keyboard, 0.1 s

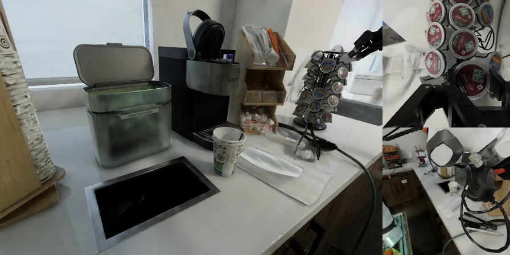R 619 8 737, -13 70 70, -98 0 -18, 49. Camera 340, 2 41 91, 100 -5 0

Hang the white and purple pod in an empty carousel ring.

> a1 f2 w4 x41
